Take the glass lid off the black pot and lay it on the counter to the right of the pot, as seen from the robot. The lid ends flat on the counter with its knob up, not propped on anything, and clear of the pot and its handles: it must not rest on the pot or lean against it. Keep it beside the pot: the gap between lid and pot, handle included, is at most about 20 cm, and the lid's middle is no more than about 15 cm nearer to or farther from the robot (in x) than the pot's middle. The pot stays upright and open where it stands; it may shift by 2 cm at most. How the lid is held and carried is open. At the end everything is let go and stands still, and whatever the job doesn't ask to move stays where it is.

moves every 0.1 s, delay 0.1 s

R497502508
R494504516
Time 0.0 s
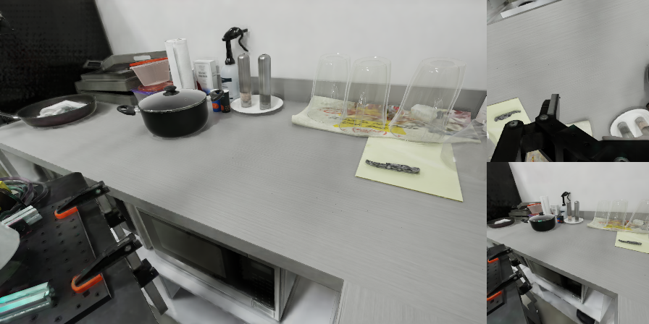C533 R475485347504597524429486569088e364416278

R487510535498500500500
R481515552
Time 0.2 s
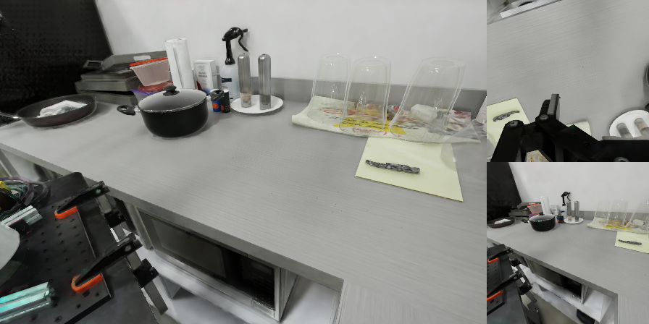C533 R474486349504597524428486568088e365416278

R477519565497501500500
R476522570497501501500
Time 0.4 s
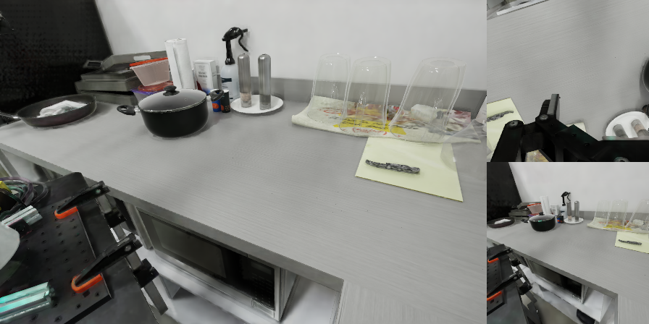C533 R471488356504597522428487568088e366415279

R476523571497501501500
R478523570497502501500
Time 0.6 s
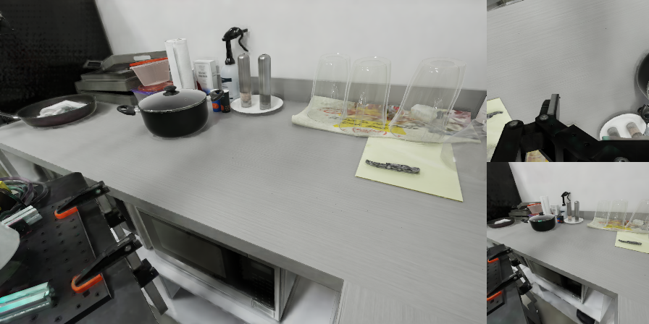C533 R466491367503598520427489568088e368413282

R478523570497502501500
R479522570497502501500
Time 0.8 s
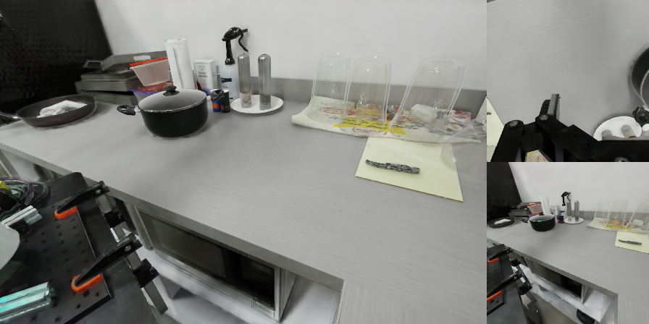C533 R462494377503598518427490568088e372411285

R480521572497502501500
R481521573497502502500
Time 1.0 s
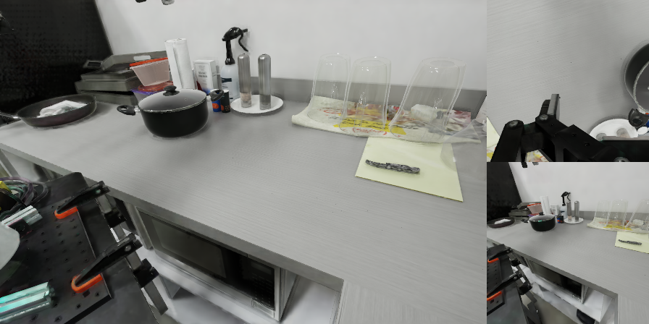C533 R458498387503599516427491568088e375410290

R481522574497502502500
R481523575497501502500
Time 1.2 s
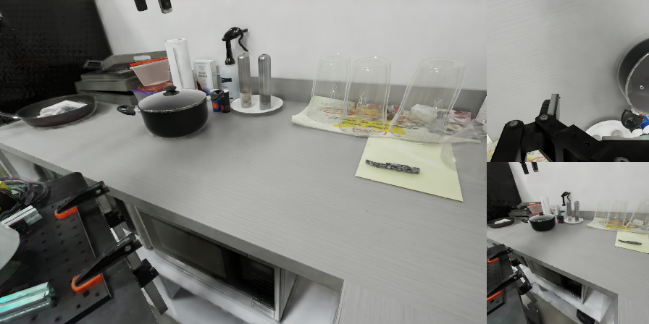C533 R454501396503599514427493568088e379408296

R481525575497501502500
R481526575497501502500
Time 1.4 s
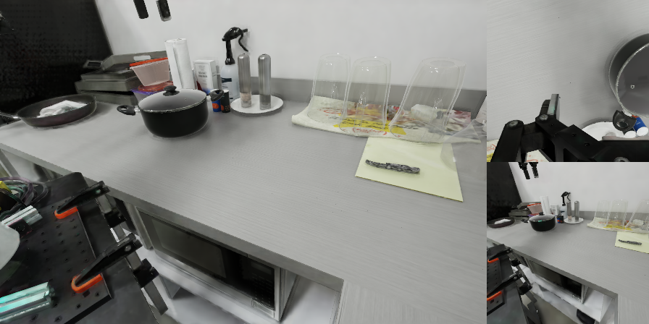C533 R450505406503599513427493568088e384407302

R482528574496502501500
R483530574496502501500
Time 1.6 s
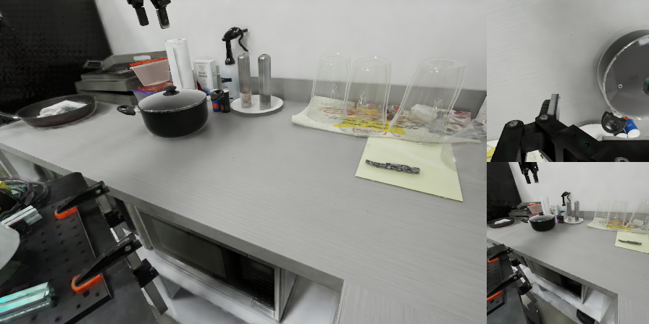C533 R446509416502599511427493568088e388407310

R484532574496501501500
R484534574496501501500
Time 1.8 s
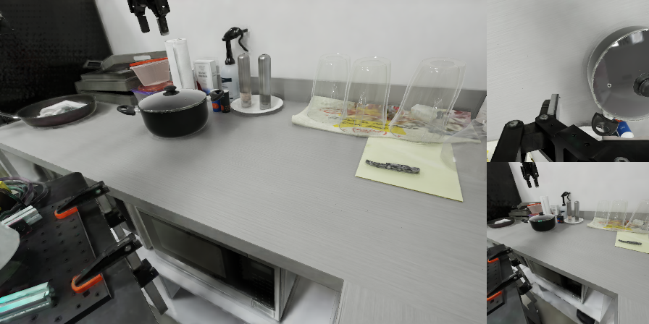C533 R442513426501600509427494569088e393408318

R485537573496501500500
R485540572496501500500
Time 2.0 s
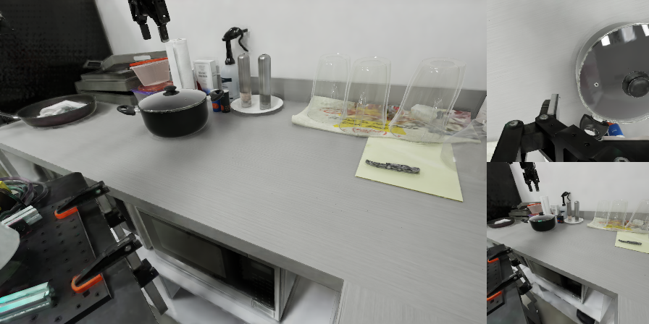C533 R438518436501600507427496568088e398410326

R486544569496501500500
R486547566496502500500
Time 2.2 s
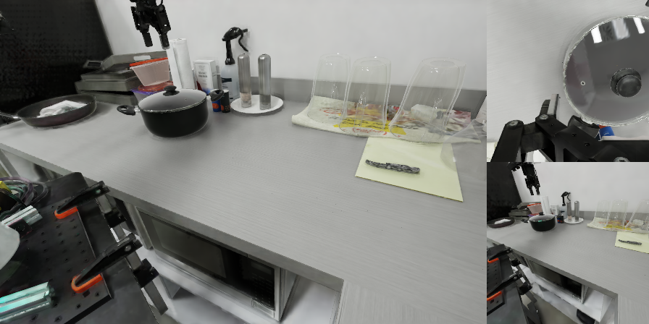C533 R435524445501600505427497568088e402413335

R490548556496502500500
R493547548497502500500
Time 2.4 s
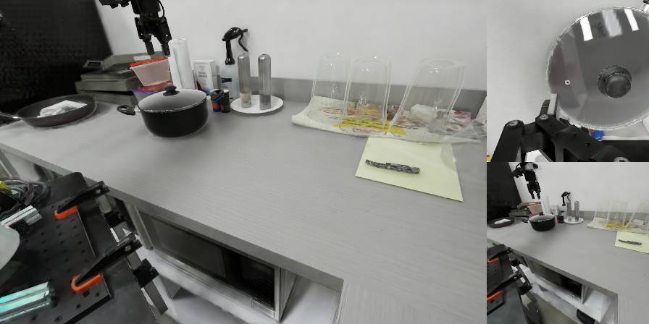C533 R432531453500600503427498568088e406418344

R498542535497501500500
R501536526
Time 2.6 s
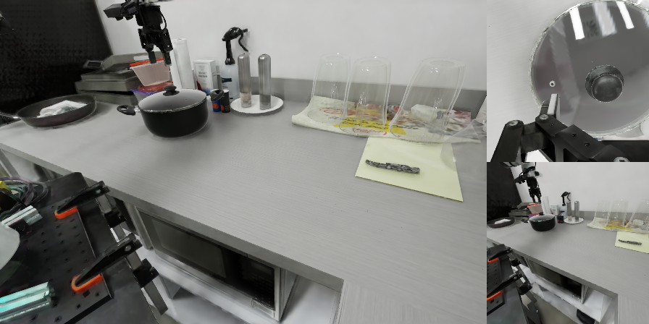C533 R430538459500600502427499569088e408423351

R504526518
R505518512
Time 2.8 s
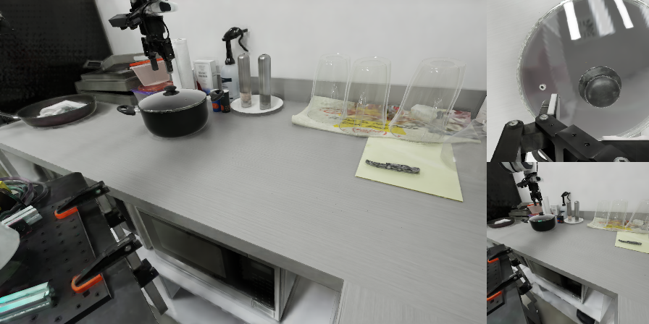C533 R429543461499600500427499568088e410426355

R505509509
R505503506
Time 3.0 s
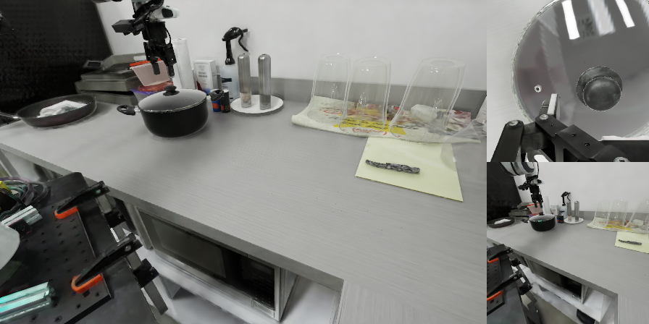C533 R429547463498600500427499568088e411429357

R505500505
R505499505
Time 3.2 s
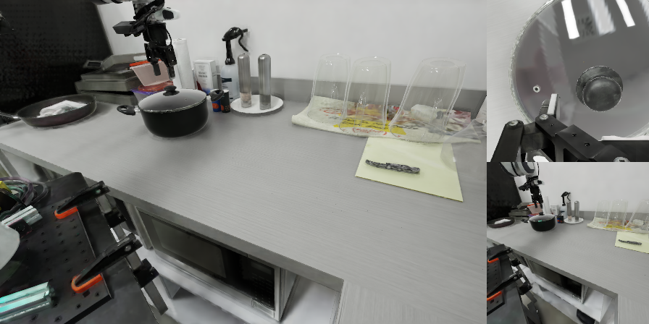C533 R429547463498600500427499568088e411429358

R504500504
R504500504
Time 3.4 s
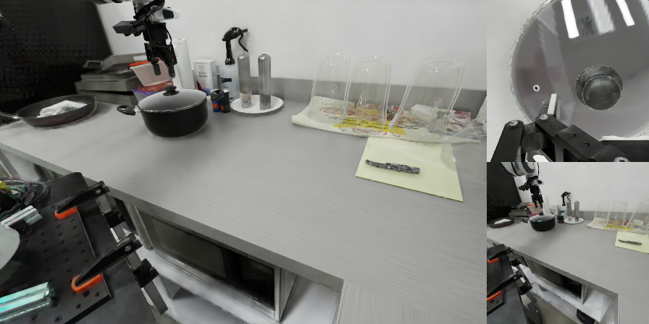C533 R430547463499600500427499569088e411429358

R503501503
R502501503
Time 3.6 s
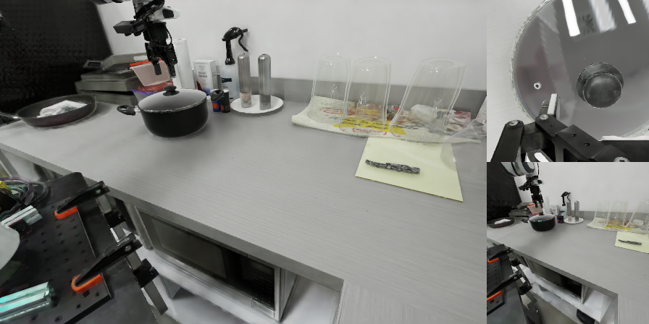C533 R430547464500600500427500569088e411429358

R501501502
hold
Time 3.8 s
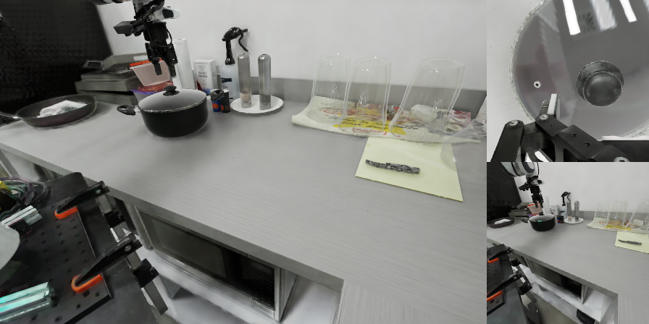C533 R430547464500600500428500569088e410429358

hold
hold
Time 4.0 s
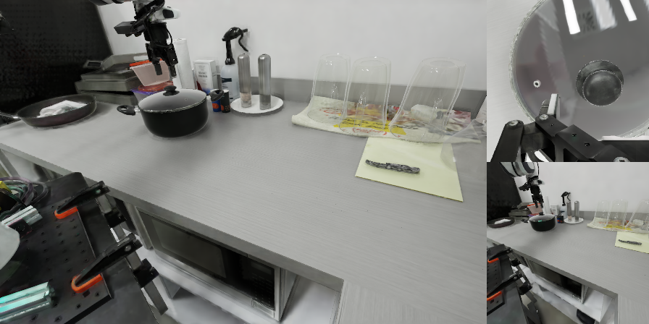C533 R430547464500600500428500569088e410430358

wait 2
R500508502
R499516505
R499525506
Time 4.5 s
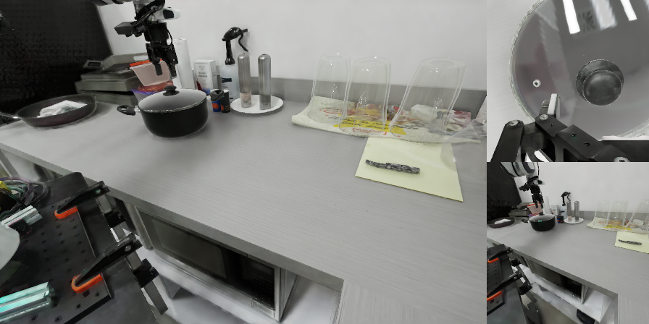C533 R430548465500600500428500569088e411430359

R499531506
R500527504
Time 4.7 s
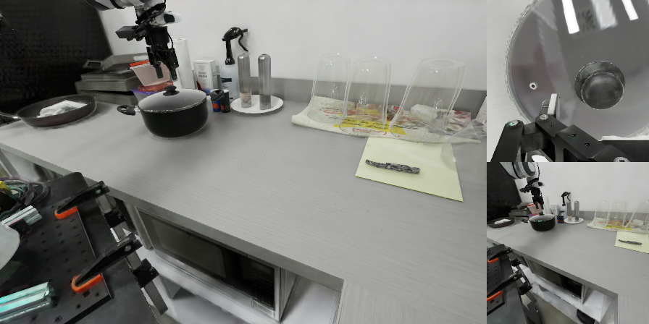C533 R430551465500600501428500569088e411432360

R500521503
R501510502
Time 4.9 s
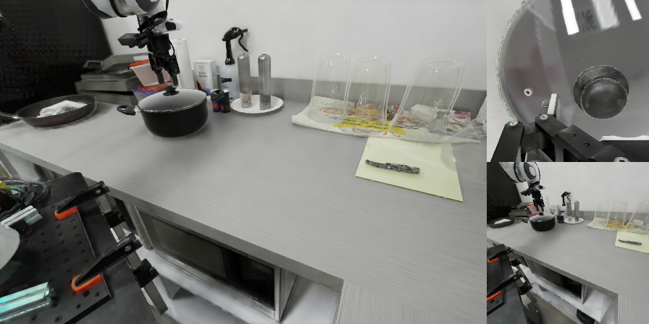C533 R430556466500600500428500569088e412434362

R501503502
R501499502
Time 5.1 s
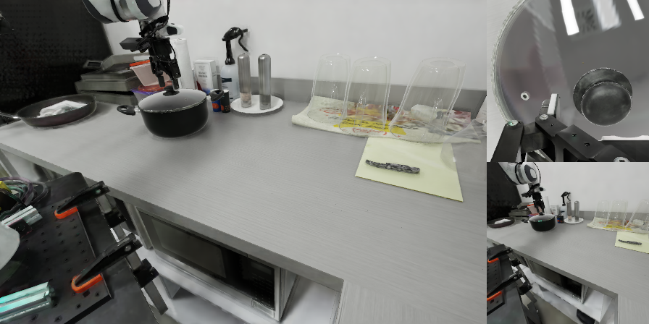C533 R430558466500600500428500569088e412435363

R500498501
R500499500499500500460
